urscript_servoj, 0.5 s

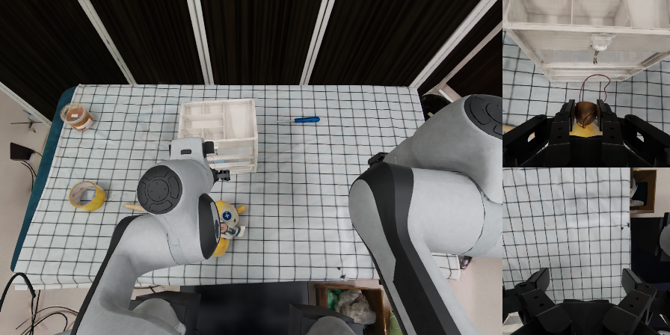R joints 0 -40 0 -153 1 112 45, 333 -247 317, -1 1 -100, -100 0 1, 85. L joints 22 -35 -54 -166 -55 158 -38, 393 122 208, 41 -4 -91, 14 -98 11, 26. Camera 156 -3 885, 37 2 -93, 9 -100 1
servoj([-0.0012, -0.6992, -0.0040, -2.6623, 0.0116, 1.9581, 0.7797]) # right
rq_move(0) # right
servoj([0.3830, -0.6191, -0.9471, -2.8886, -0.9527, 2.7626, -0.6593]) # left
rq_move(177) # left

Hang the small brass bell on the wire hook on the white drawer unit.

servoj([0.5755, -0.5005, -1.2514, -2.8646, -0.9961, 2.9475, -0.8484]) # left
rq_move(254) # left
